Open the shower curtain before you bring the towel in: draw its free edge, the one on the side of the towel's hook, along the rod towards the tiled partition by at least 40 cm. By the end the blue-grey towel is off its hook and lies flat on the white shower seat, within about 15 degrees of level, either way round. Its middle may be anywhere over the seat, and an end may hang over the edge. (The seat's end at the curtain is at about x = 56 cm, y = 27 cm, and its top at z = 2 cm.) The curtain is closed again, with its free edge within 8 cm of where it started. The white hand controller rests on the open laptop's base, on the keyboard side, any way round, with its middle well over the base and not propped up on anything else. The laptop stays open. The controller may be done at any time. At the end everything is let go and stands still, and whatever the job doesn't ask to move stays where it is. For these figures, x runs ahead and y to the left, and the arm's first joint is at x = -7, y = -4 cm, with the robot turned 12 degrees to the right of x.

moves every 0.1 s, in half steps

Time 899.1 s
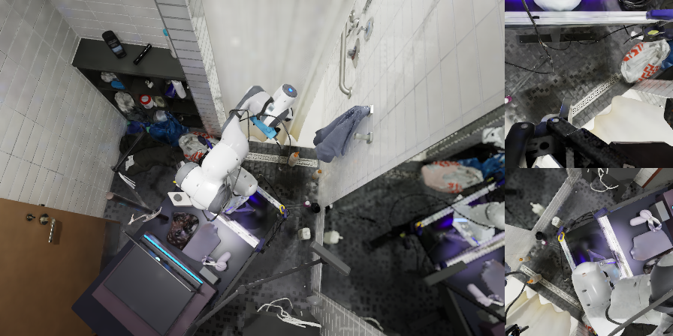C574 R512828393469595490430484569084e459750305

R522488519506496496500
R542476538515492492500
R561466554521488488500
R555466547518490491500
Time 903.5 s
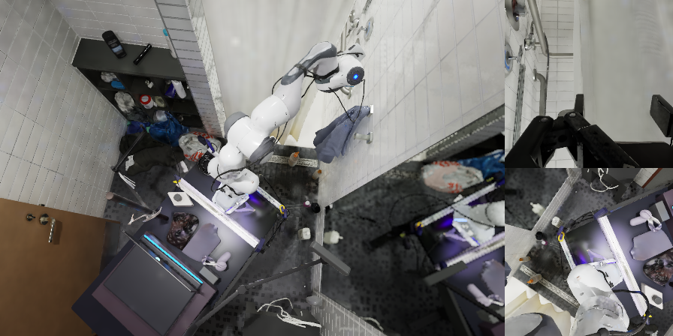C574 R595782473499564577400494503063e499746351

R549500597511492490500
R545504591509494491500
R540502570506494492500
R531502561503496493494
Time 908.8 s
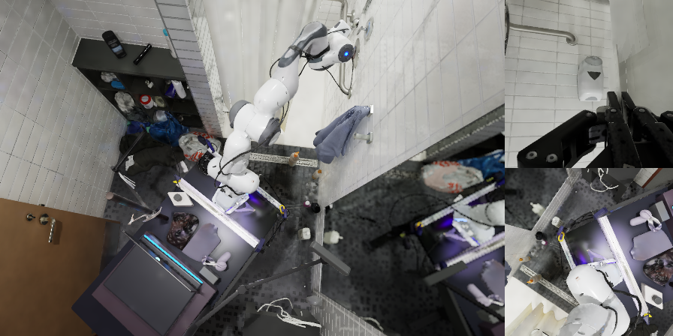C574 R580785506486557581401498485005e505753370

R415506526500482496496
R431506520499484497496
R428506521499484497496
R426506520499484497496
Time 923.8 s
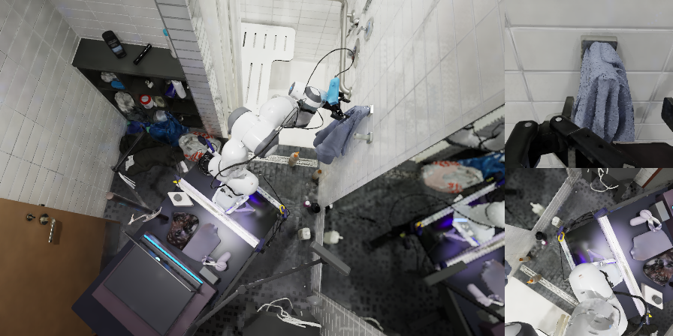C574 R629833425592538488487500401081e503748358

R566526510
R558520508
R545512508
R537510507
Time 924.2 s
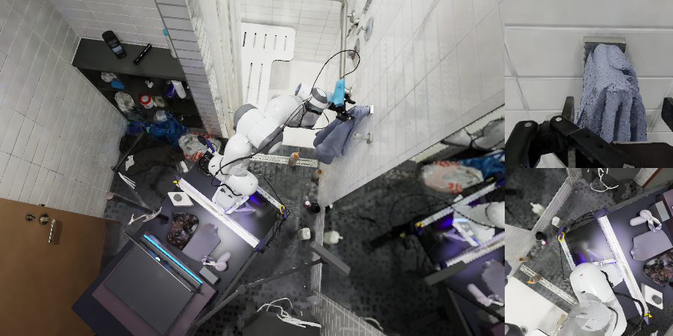C574 R638837425592538487486500401081e508752363

R530508508
R528508507
R527508504
R527506504
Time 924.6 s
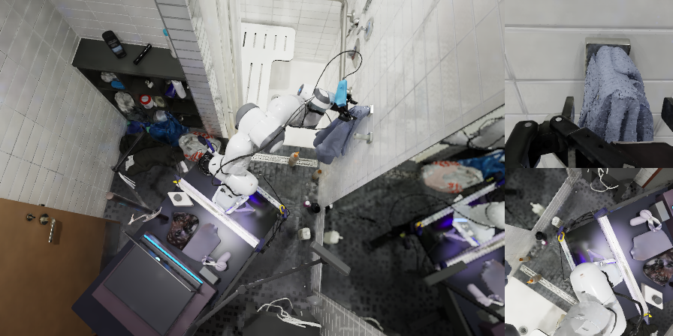C574 R641838425592538487486500401081e510753365

R525506503
R522506504
R518504504
R513502506500498500460
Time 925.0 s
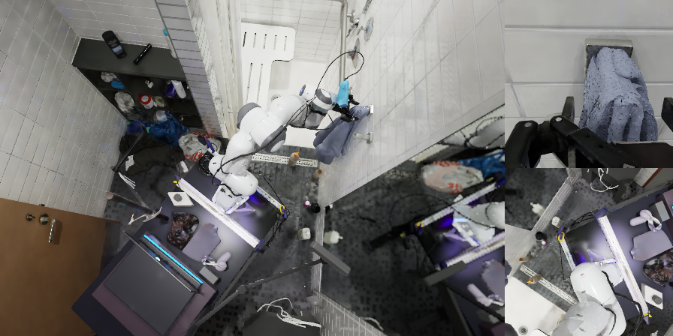C574 R643839425592538487486500401080e511754366

R511500505500498500460
R508500506500498500460
R507500503500498500460
R506502501500498500460
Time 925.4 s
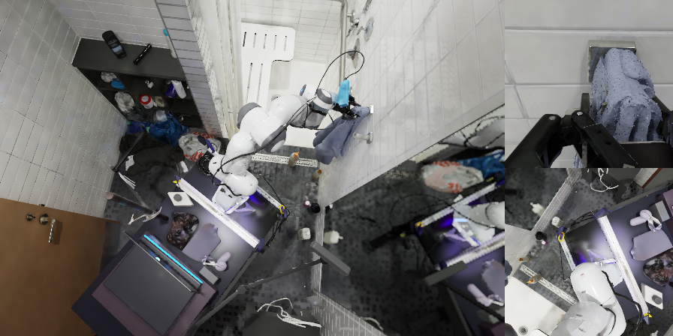C574 R643839426592538488487501401053e511754366

R506502501498500499460
R504500500498500499460
R503500499498500499460
R503500499498500499460
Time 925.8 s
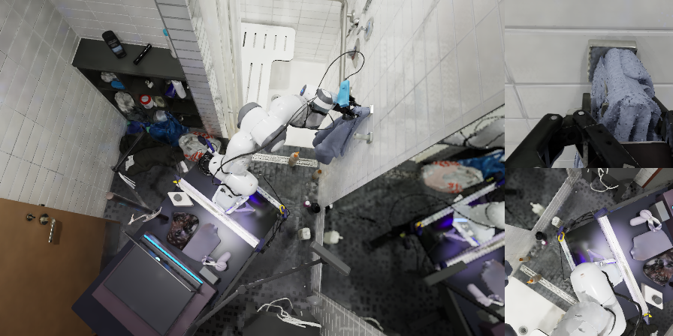C574 R644839426592538488487500401052e511754366

hold
hold
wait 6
R497462501
R492426503
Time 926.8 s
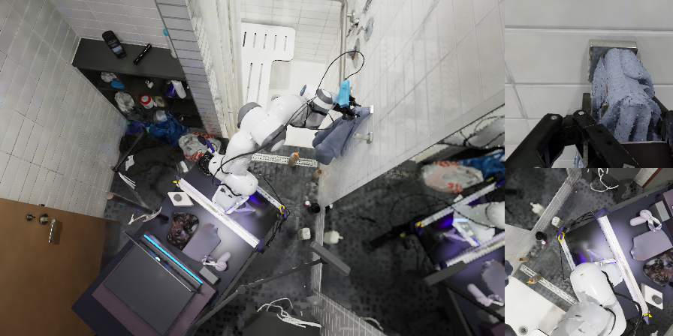C574 R644839426592538488487500401051e511754366

R465416508
R438408513
R417416511
R393440515504502502490
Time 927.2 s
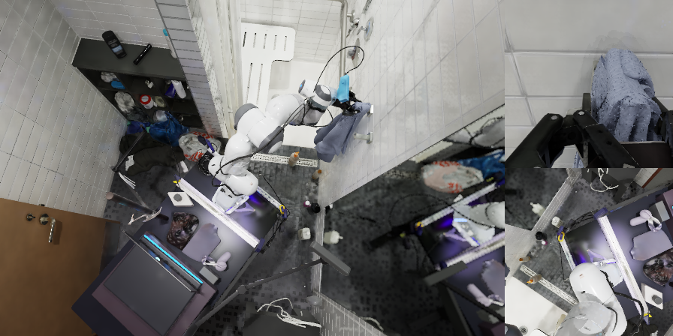C574 R640830428592537488487500401051e508752363

R375460524
R367470532505498504490
R389472529505498503490
R393476546511496505490
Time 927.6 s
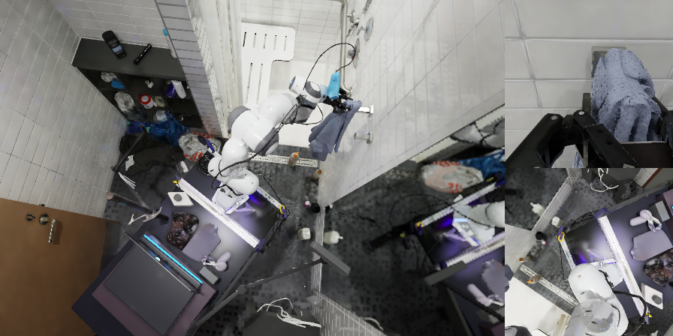C574 R629829430592537486485500401051e503749360

R396476563517496506490
R392478581522496506490
R411478561518498504490
R427482551520502505490
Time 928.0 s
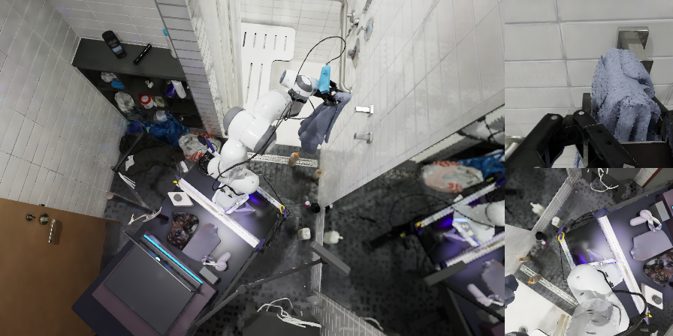C574 R617829442591541493489507401051e500748360

R436484549523504507490
R437484561528504507490
R448482553523504507490
R448486562525504508490
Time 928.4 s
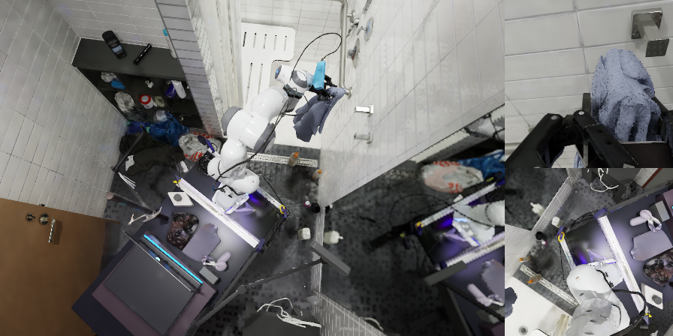C574 R610829450590544496488516402051e499748361

R449492569527504509490
R445496582531502508490
R454494569525502508490
R453494571525502508490
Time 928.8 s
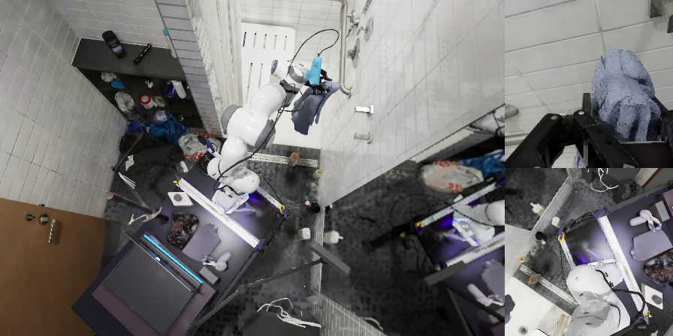C574 R605830459588547501487526404051e499749364

R450494576526502510490
R444494584531502510490
R452492568526502510490
R450494571526502510490
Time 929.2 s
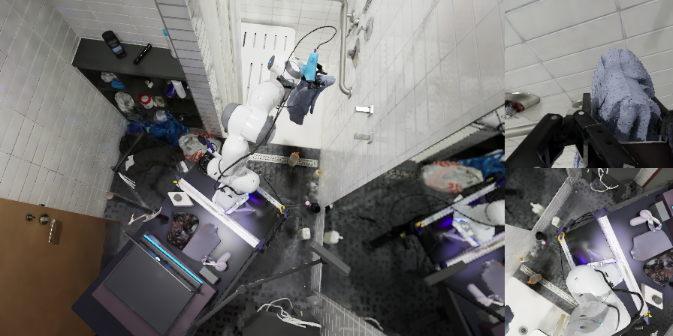C574 R599832470586550506486535408051e499751368

R448496575525502512490
R443498586527500513490
R451496570523502511490
R448498571523500513490
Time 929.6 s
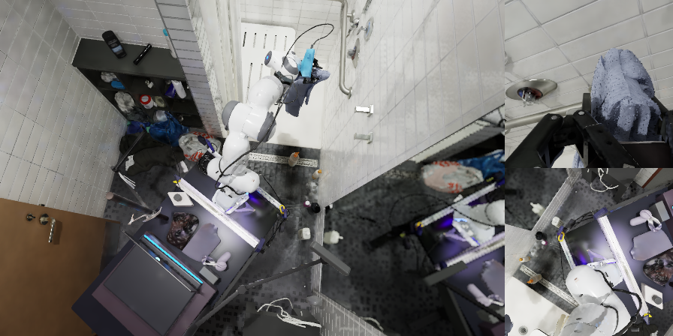C574 R593834480584553512485543411051e499753372

R447498574524500514490
R440500584525500517490
R449494569523500513490
R448498572522500515490
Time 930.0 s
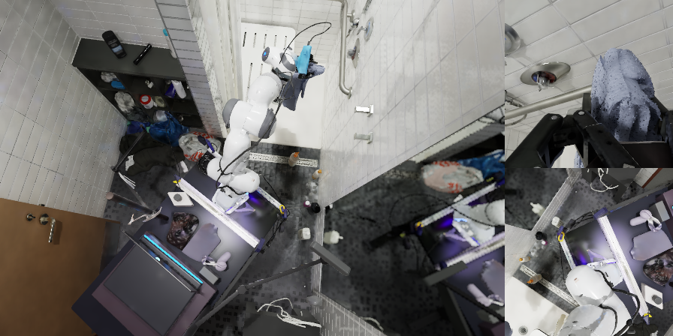C574 R587837490580557518484549415051e500755376

R444500575521498517490
R440502584522498519490
R447498568519498516490
R446498572519498516490
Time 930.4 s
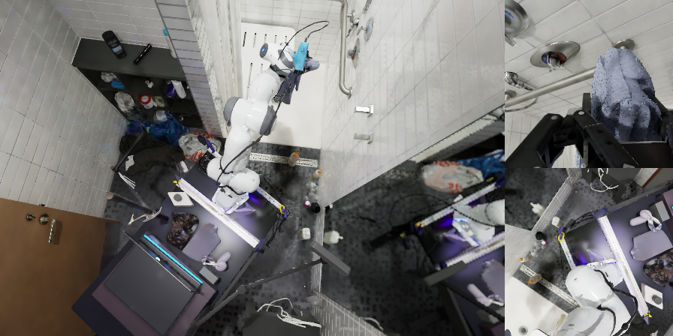C574 R581840499576561523482554417051e500758380

R442502574520496518490
R435504584521496521490
R447498570516498517490
R446500572516496519490
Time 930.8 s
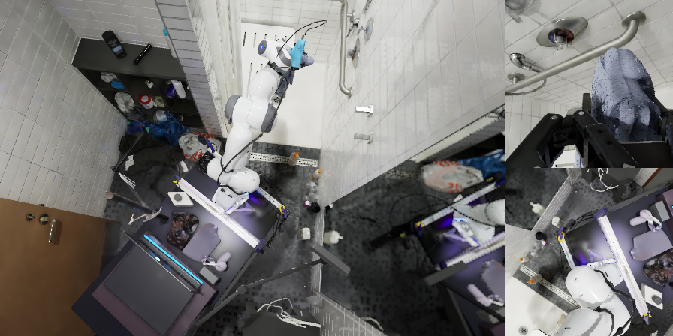C574 R575843509571565529481557420051e501761384

R441502576515494520490
R435506584516492523490
R447498568513492519490
R447500570513492519490
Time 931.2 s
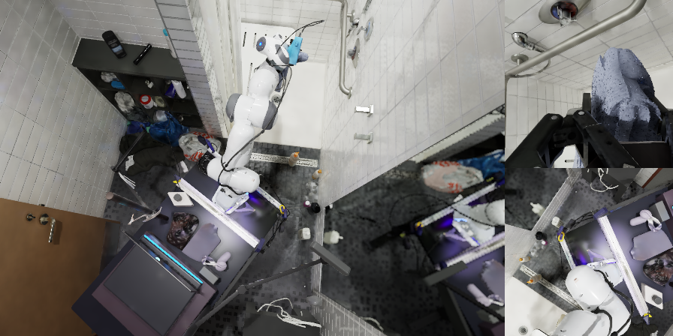C574 R568847518564569534478559422051e502765388

R444502575512490521490
R438504583513488524490
R448498571510490520490
R447500574512490521490
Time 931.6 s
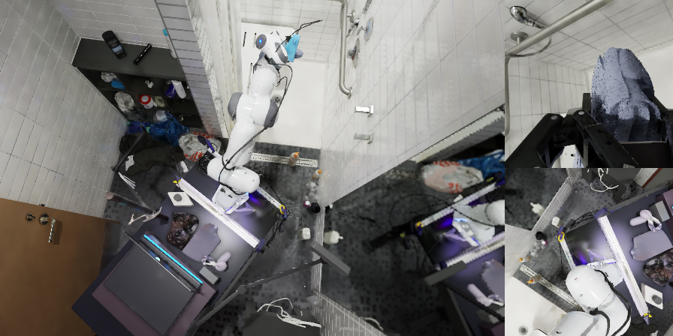C574 R562851526557572539477560423051e503769392

R445500578511488523490
R439504586515488525490
R448496572512490521490
R447502574512490521490
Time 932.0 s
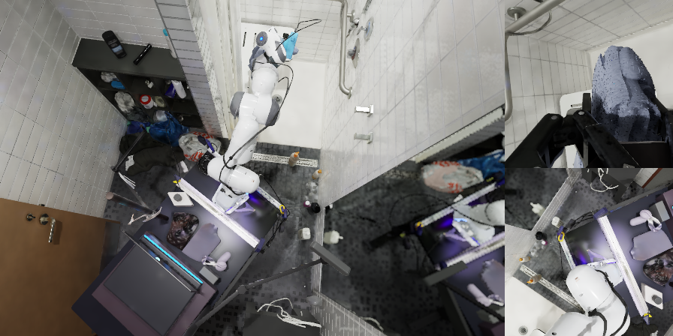C574 R555855536548576544475560424051e505776397

R443506577511488523490
R435512584515488525490
R447502568512490521490
R450514563513492519490
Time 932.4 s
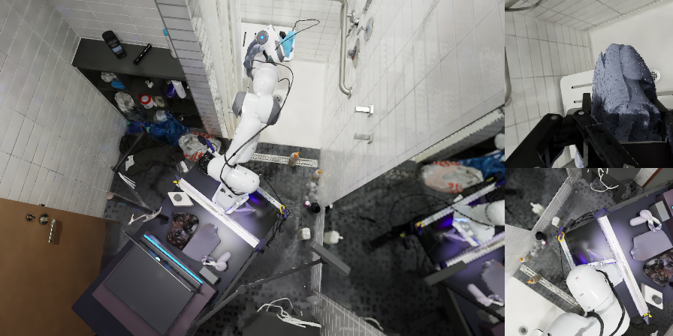C574 R549861544540578548474560424051e507783401

R452524559510492520490
R450530558510492520490
R456518550509492518490
R462514542510494516490
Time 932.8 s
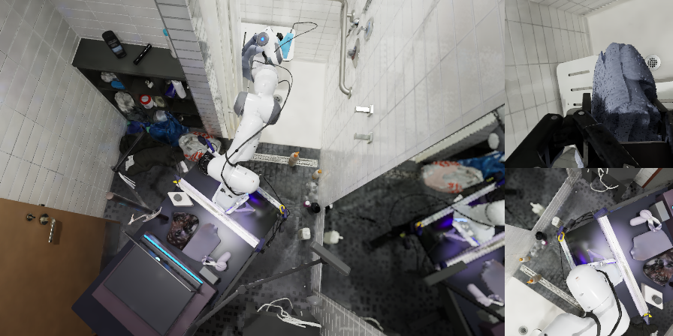C574 R545869549535580549473559424051e508790405

R466508535509496513490
R468502529509496513490
R470498526508496511490
R471492524508498511490
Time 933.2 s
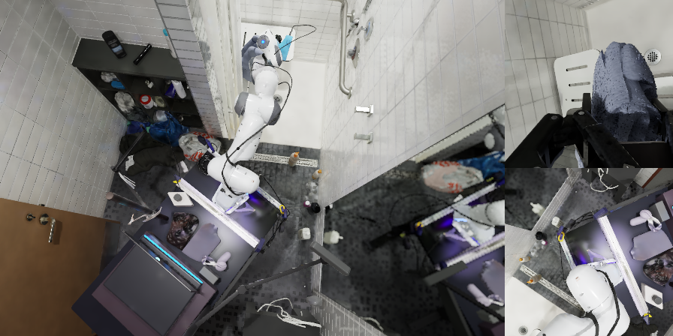C574 R543876551532580551473559424051e508795407

R471488524508498511490
R471484524508498511490
R469484523506498510490
R470486521506498510490
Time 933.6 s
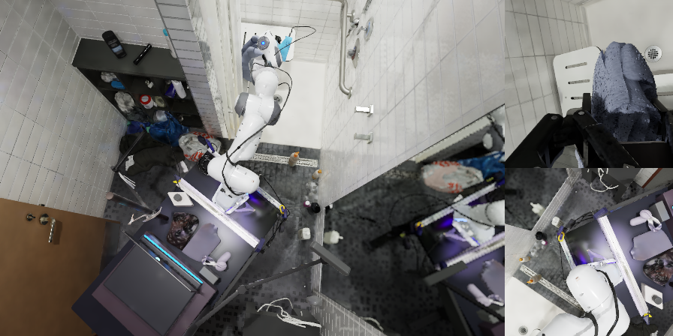C574 R542878552531580551472559424051e508797407

R473488520506498510490
R474484517505498507490
R477480516505498507490
R477476516505498507490
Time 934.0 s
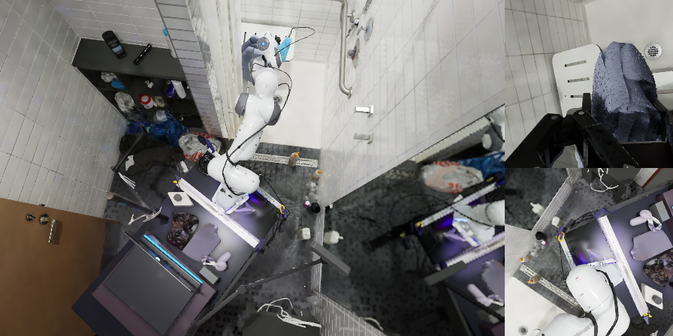C574 R541879552530580552472559424051e508798408

R479474516505498507490
R480474515505498507490
R478474514505498507490
R481476511504498506490
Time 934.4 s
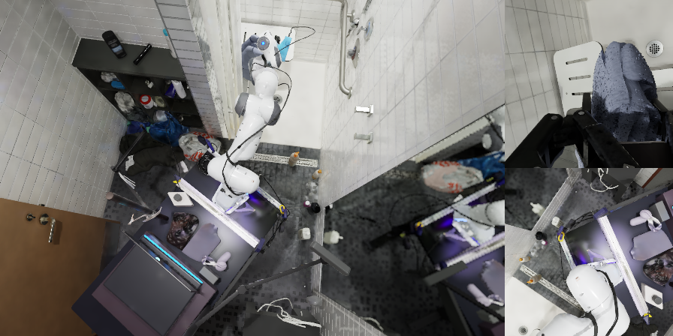C574 R540878553529580553471560425051e508798408

R485480508
R491486505
R497492501
R502496496
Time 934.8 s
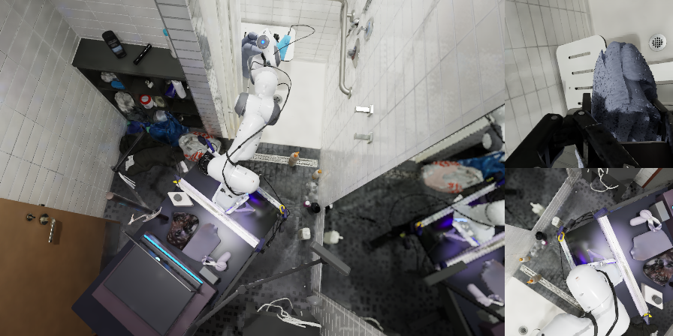C574 R538876554527580554471560426051e508798408

R504500495
R503500495
R500500496
R497500496
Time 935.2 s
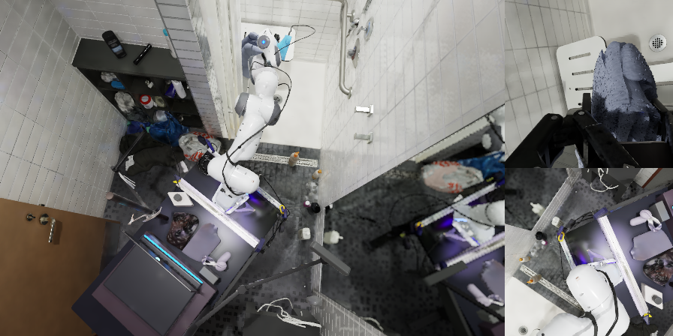C574 R539876554527580554471560426051e508798408

R497500496
R497500496
hold
R500500496
R500500496
R494514471495508502490
R489528444492514507490
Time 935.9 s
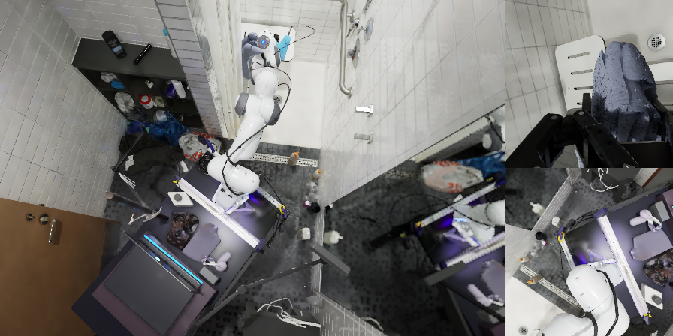C574 R538877553526581553470559425051e508797408

R484540422489520510490
R491530431490518506490
R492528423489520508490
R491532416489522508490
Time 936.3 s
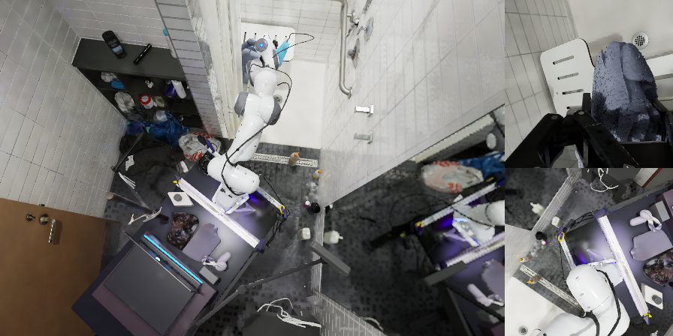C574 R535882545526584547461554425051e508791405

R489544402487526509490
R492538419488520507490
R491540416488520507490
R490546411488522507490
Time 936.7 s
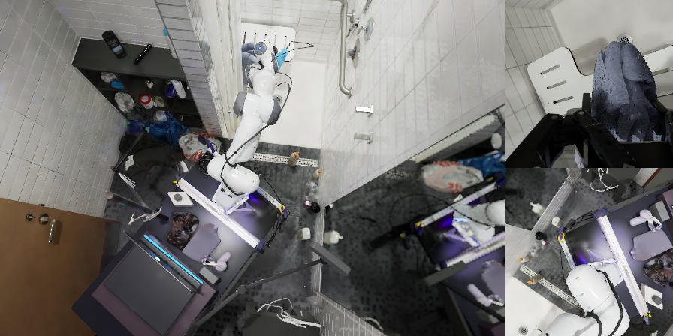C574 R534886536526587541451549428051e507785403

R487558398484524510490
R488554414486518506490
R485560411483518507490
R482570407482518509490
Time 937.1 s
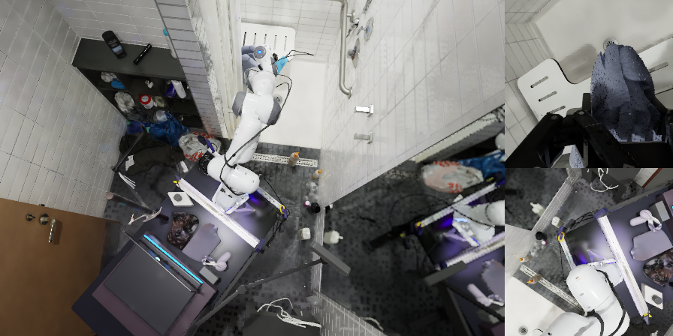C574 R532890526525590536441543432051e507781400

R478582398481520511490
R482572414482516509490
R475582413484516510490
R471590413483518512490
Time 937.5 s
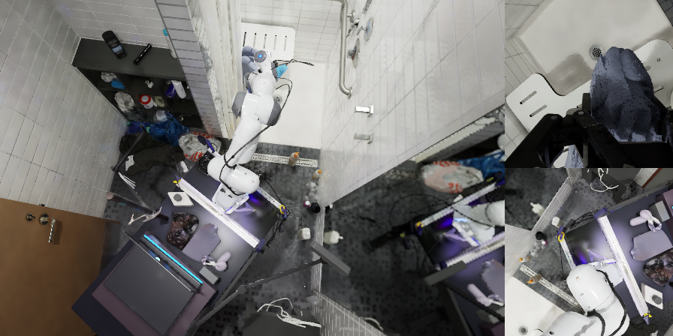C574 R531896516523593529432536436052e507778398

R469600407481520516490
R474582425486514511490
R477582431488516512490
R479580437489518513490
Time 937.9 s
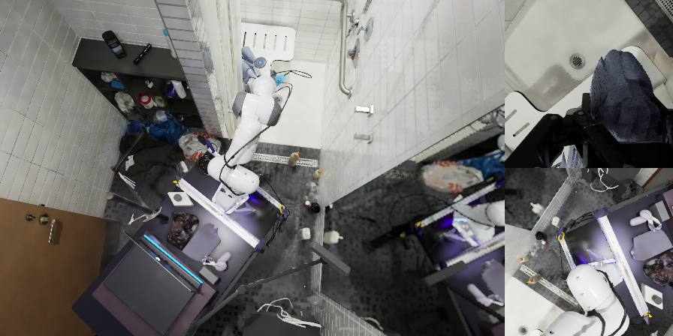C574 R527907505518596521425527440052e507778398

R479586437490522515490
R486570456492518512490
R486576460494518513490
R486582464496518513490
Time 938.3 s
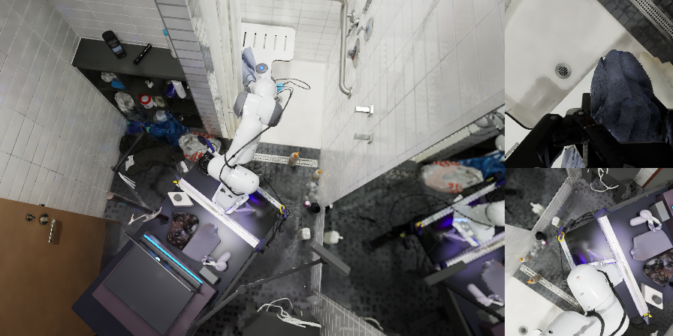C574 R525916497513598515418519447052e509780398

R483592461498520514490
R481602462497520516490
R481606466499520515490
R483604472499518515490
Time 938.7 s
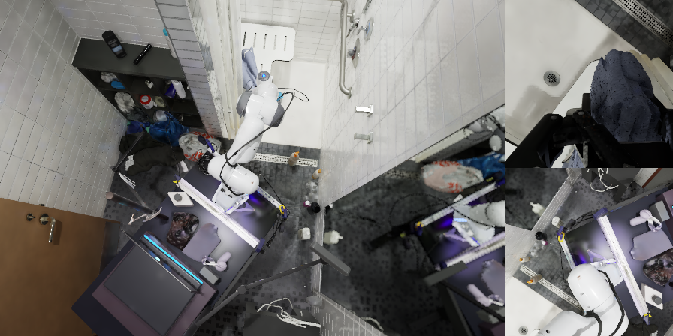C574 R523928491506599513412511455052e512785400

R484606479502518514490
R484608483503516512490
R486604489503514512490
R488608492504514511490
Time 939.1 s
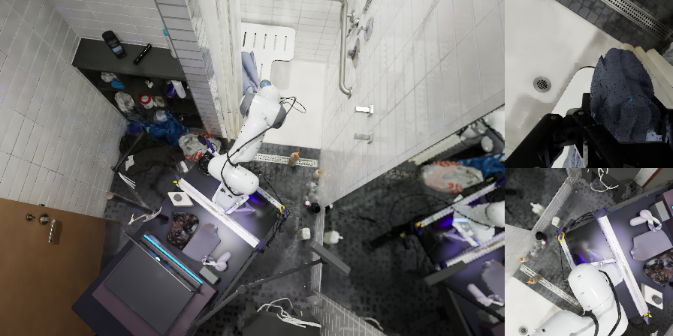C574 R520942486500599513408505461052e515793403

R490608502506514510490
R492604507505514509490
R492608512505512507490
R495612515506512505490
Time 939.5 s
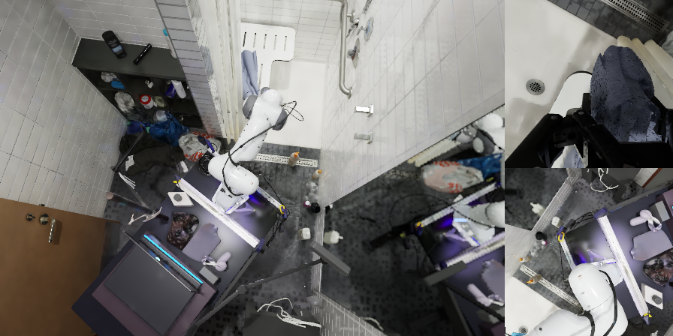C574 R517954484495599515406501466051e517803405

R496606518506512505490
R496610522507512503490
R495614524507510503490
R497606525506510501490
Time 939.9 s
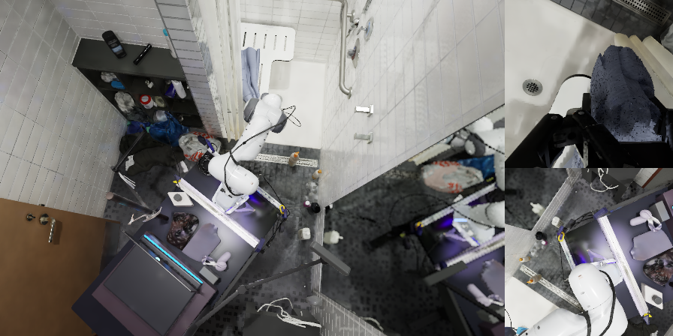C574 R516967485493598518405498470051e518814407

R495610533506508501490
R492612540507508499490
R492600540507508499490
R488598548507506499490
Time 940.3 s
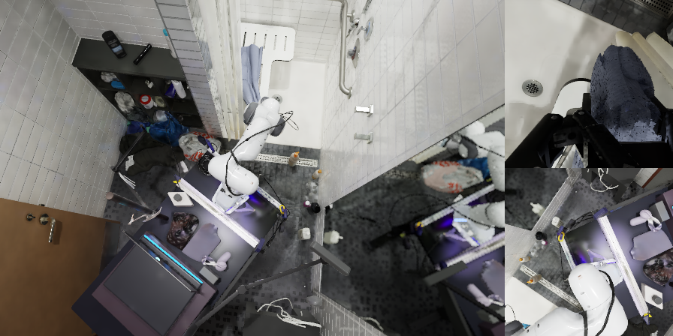C574 R515978488492597521404498473051e517827408

R487592551507506499490
R488586552507506499490
R492572540505504498490
R494564535
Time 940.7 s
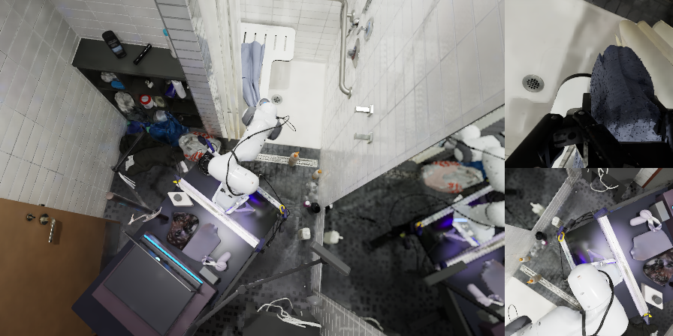C574 R514986494492597525403498476051e514839408

R494558531501502498490
R495552529
R494548526
R494546522499500497490
